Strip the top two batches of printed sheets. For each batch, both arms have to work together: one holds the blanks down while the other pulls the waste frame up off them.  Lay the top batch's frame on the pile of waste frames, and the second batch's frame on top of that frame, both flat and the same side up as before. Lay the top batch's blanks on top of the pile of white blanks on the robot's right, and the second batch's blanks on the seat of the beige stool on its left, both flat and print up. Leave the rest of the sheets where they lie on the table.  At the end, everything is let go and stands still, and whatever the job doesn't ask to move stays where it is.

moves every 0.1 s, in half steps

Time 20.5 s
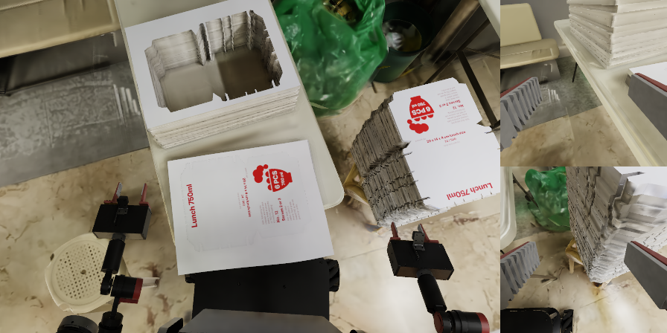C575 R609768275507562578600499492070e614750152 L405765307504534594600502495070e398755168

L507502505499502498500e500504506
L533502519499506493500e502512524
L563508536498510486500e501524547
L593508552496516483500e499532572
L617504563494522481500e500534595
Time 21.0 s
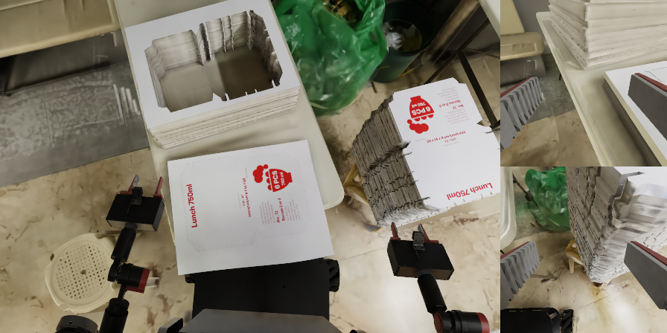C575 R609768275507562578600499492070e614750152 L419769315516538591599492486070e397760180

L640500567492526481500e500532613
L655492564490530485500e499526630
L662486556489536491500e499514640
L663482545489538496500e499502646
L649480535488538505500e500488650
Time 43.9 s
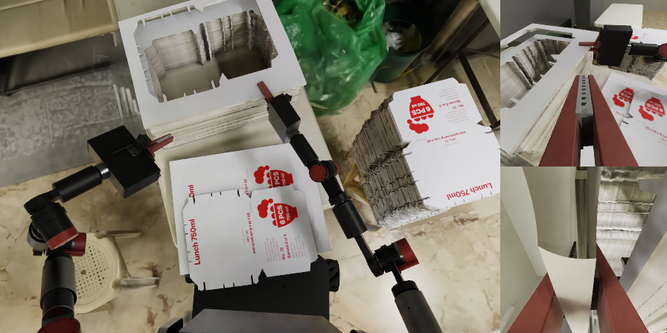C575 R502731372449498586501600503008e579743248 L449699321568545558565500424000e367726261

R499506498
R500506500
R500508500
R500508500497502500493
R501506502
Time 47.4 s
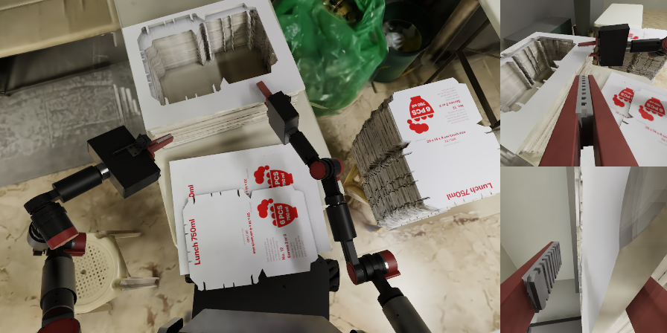C575 R502735372450515585507599486036e566740244 L449699321568545558565500424000e367726261

R493494504476500484505
R491502502477498483500
R494498502478498484500
R494500502477498483500
R494502502477498483500
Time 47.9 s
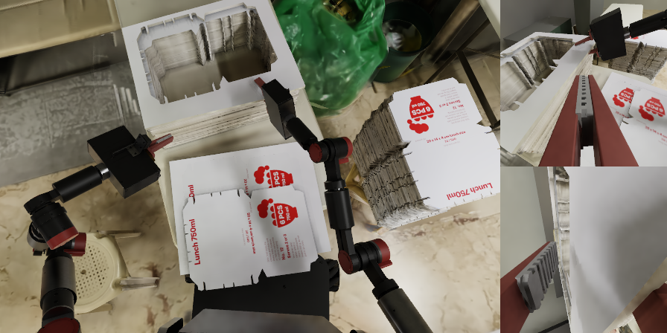C575 R502735373455542579520591464039e559729251 L449699321568545558565500424000e367726261

R494500502476498484500
R502500490487498490500
R509498479
R509502474
R509502474
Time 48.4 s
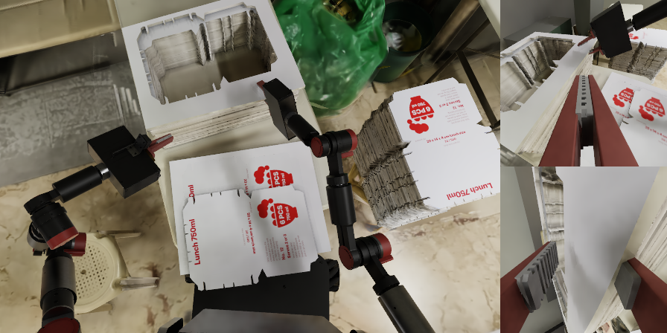C575 R504735370457551575524586456039e559726253 L449699321568545558565500424000e367726261

R509500474
R509500474
R509504474
R505502485
R511488472511496504500
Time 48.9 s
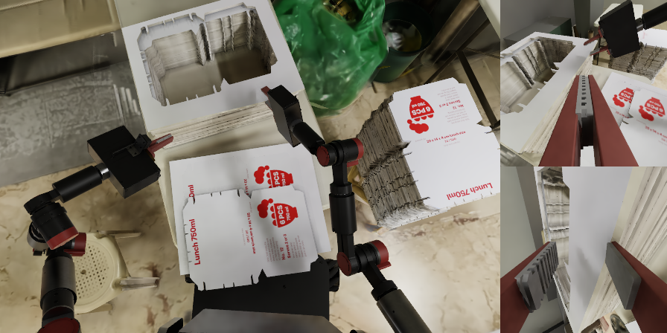C575 R507732364457548576524588458039e559732247 L449699321568545558565500424000e367726261

R522470452522496510500
R528462444527498516500
R530460440530498516500
R530458440530498516500
R530462440530498516500
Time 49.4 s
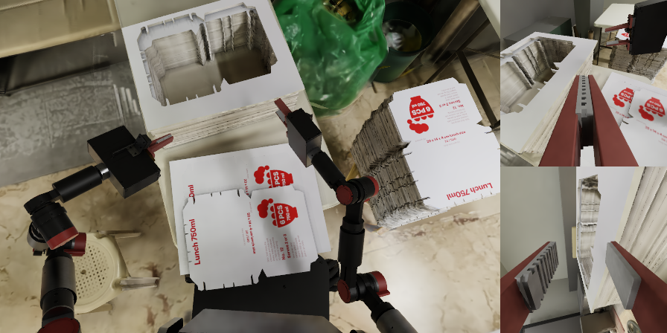C575 R515721349451519585510598484039e562748230 L449699321568545558565500424000e367726261

R530458443531500518500
R531460441530500516500
R515478466516498510500
R503500492
hold
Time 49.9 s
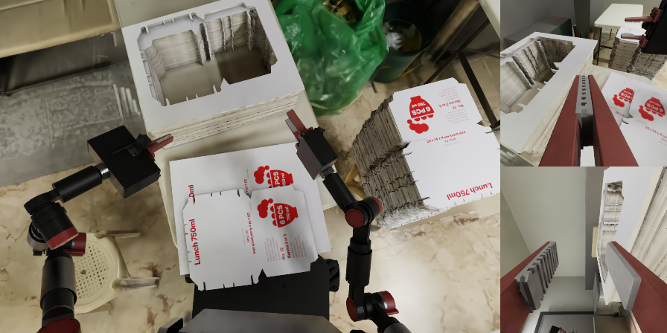C575 R521714341450500587500600500039e568756219 L449699321568545558565500424000e367726261

hold
hold
hold
hold
hold
R503504497502500499500e506504495
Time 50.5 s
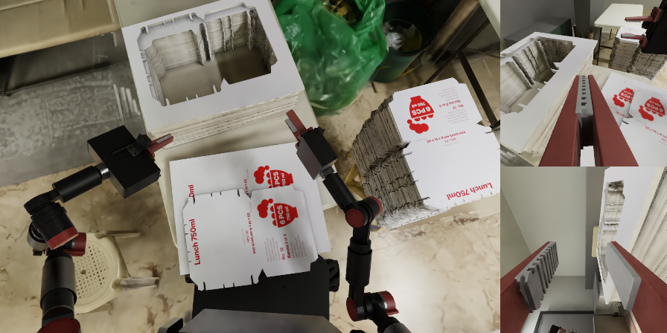C575 R521714340450500587500600500039e569757218 L449699321568545558565500424000e367726261

R514514488506504495500e520514480
R524526476511506491500e540524463
R529540460513506491500e558532445
R530550440515506490500e575534425
R525560415515504487500e588530406
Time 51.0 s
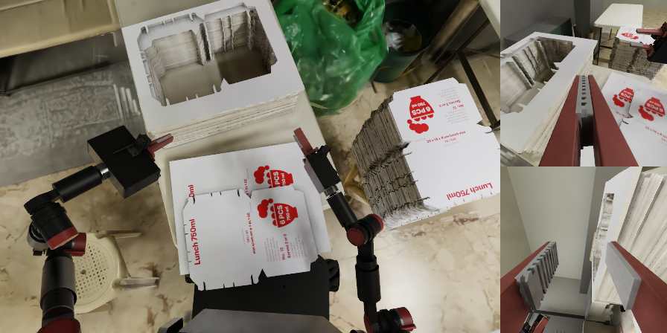C575 R527723329454493588509599512039e583763204 L449699321568545558565500424000e367726261

R516564393514500488500e597520392
R511566375512496492500e605506383
R506568357506494495500e610490379
R506564347502492499500e608474380
R504552346498490501500e603458390
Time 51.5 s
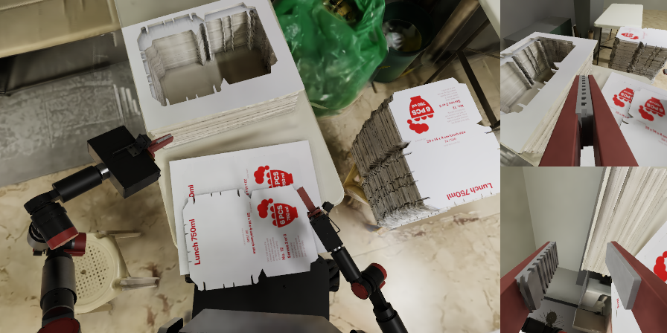C575 R529738293449488585512597521039e610762175 L449699321568545558565500424000e367726261

R510544352493492504500e592448402
R513532370491492505500e582444421
R514524393488494510500e567448440
R514514422491498505500e550456457
R509508455494498502500e527474477
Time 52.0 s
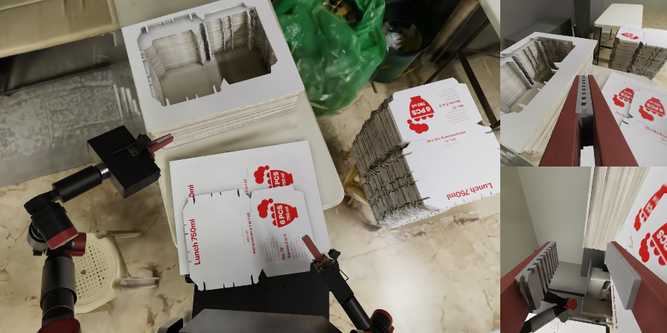C575 R531744264445491583506599514039e628750157 L449699321568545558565500424000e367726261

R501504483e511490491
hold
hold
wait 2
R504508489498500501500e506494495
R510528462494500502500e526480491
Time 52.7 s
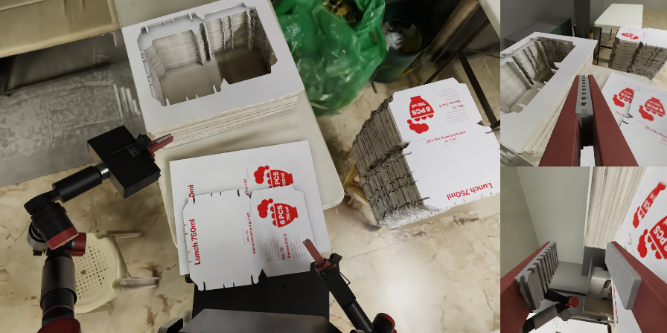C575 R532745261445491583504599513039e631747156 L449699321568545558565500424000e367726261

R519550431488500505500e548464488
R534562410485500507500e560452488
R544562404485502505500e562446489
R545550414487502503500e552452493
R531530444491502502500e533468498
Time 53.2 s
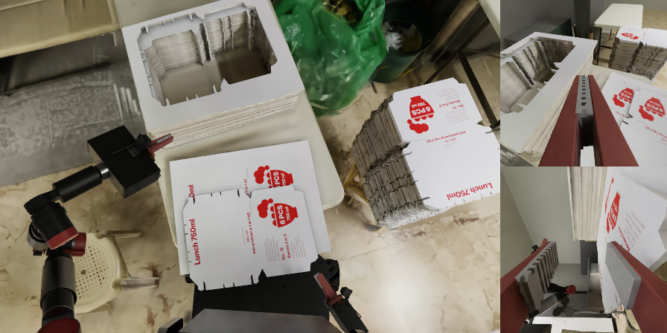C575 R542759239447499585500600501039e644736153 L449699321568545558565500424000e367726261

R513512478e513488500
R502502496
hold
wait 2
R493514498e493508501
R474546494e469530500
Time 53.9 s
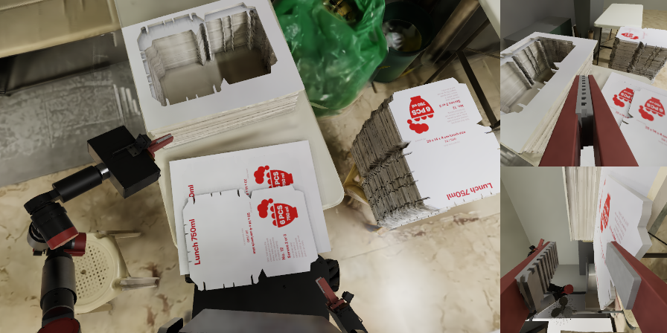C575 R542763237447500585500600500039e643736153 L449699321568545558565500424000e367726261

R447574488497502500500e440552501
R428578480e425560504
R425564477501498502500e427552507
R446540483e450534506
R478512495e479514503
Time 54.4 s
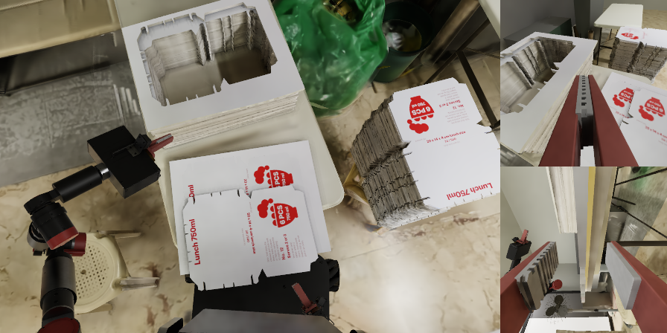C575 R527779232447501585500600499039e628748154 L449699321568545558565500424000e367726261

R496502501
hold
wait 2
R478502535e479518513
R437500602e440548541
R431494613e433550547
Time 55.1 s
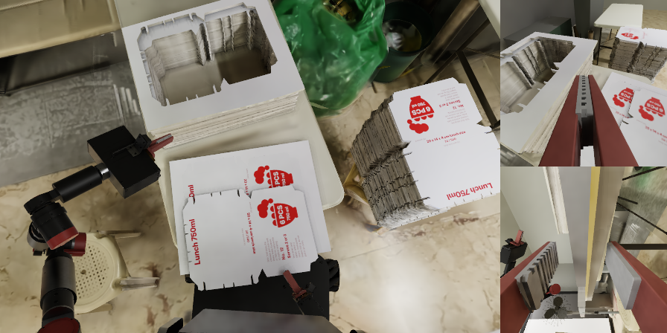C575 R518779245447500585500600500039e622753158 L449699321568545558565500424000e367726261

R465490557e464524526
R492496509
hold
hold
hold
R500500500500500500461
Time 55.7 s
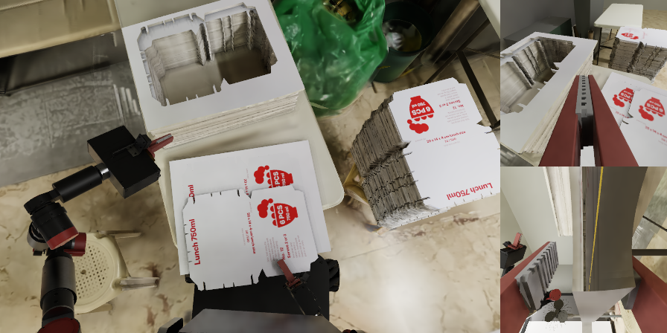C575 R516779250447500585500600500034e618756161 L449699321568545558565500424000e367726261

R500500500500500500461
R500500500500500500472
R500500500500500500484
R500500500500500500495
hold
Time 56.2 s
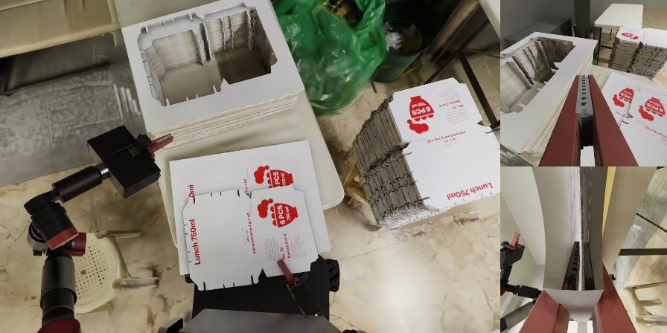C575 R516779250447501585500600499003e618755161 L449699321568545558565500424000e367726261

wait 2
R512476505503502500498
R525452513504502502498
R537454516503506503498
R544462517503510503498
R562458520501518502498e502472453
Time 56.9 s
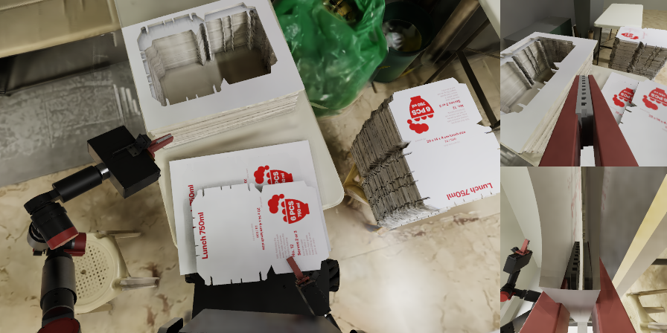C575 R524770253452499588501600502003e622752157 L449699321568545558565500424000e367726261

R580448526500524503498e499464440
R587446528498526501498
R583448523498524501498
R585448525500524503498
R583448526500524503498
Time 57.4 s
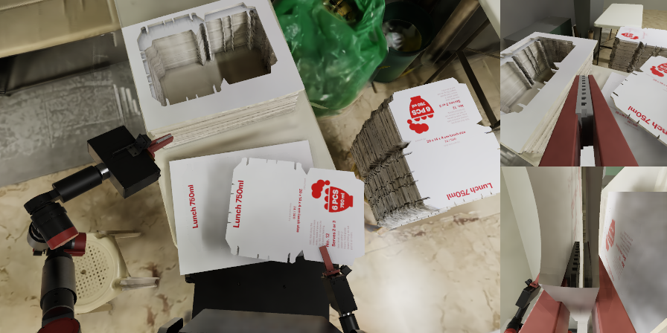C575 R547756260473499596501600501003e621743144 L449699321568545558565500424000e367726261

R586448526500524503498
R586448526500524503498
R583446526501524502498
R583446526501524502498
R585448525498524501498
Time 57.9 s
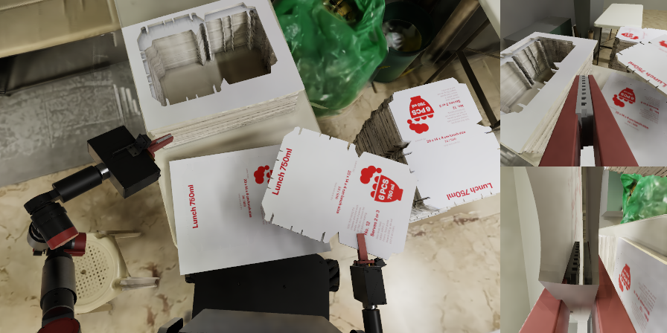C575 R570741267496498600501600502003e616738136 L449699321568545558565500424000e367726261

R585448525500524503498
R546470513500514503498
R510492502
hold
hold
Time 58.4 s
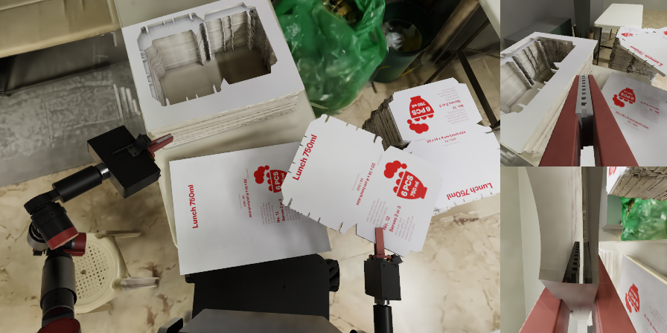C575 R578736270504499600501600501003e610737134 L449699321568545558565500424000e367726261

hold
R507500505501502502498e501508507
R524510519504510502498e498524523
R545522537506520500498e491546542
R565530555507528499498e487562564
R579534567508534501498e485572584
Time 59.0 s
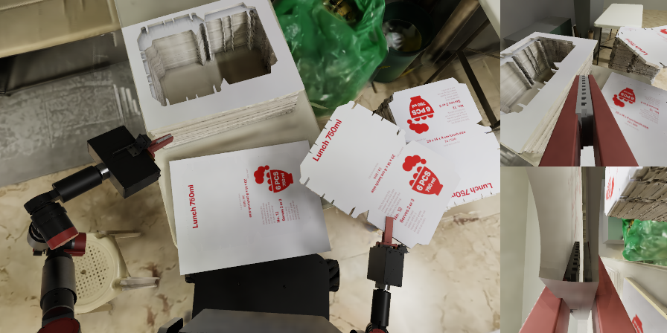C575 R590742279521495598501600505003e608747145 L449699321568545558565500424000e367726261

R586536576508538501498e481574604
R592536582506542500498e480572620
R592532585503544500498e480562633
R586526582501544502498e478550640
R575518575500542503498e480534639
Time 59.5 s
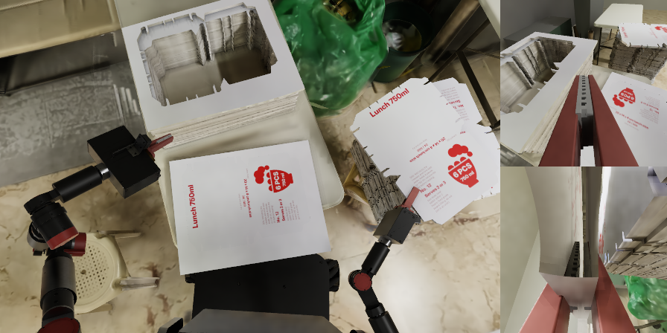C575 R615752301559493581504600506003e603763177 L449699321568545558565500424000e367726261

R563508567497538503498e481520635
R552500558497534503498e484508619
R540494547497528503498e487500601
R527492532496520501498e490496574
R514492517498512501498e494496542
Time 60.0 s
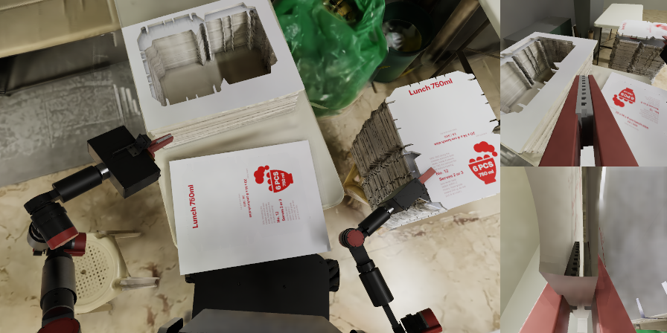C575 R627752313578497562503600501003e599765203 L449699321568545558565500424000e367726261

R504496507e496498517
hold
hold
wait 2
R498510501498500501498
R498524501497500503498
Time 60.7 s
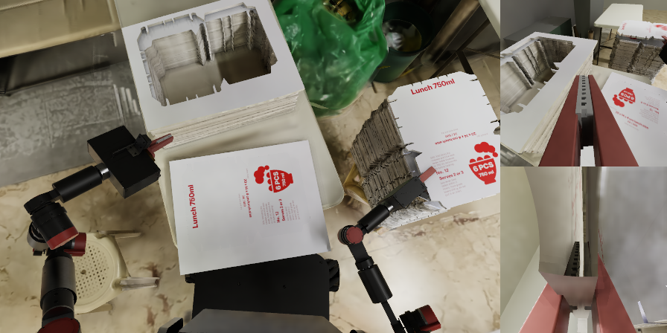C575 R627754313579498561502600500003e598765205 L449699321568545558565500424000e367726261

R500520500
R500520500497500503498
R500524500497500505498
R500520500
R500514500
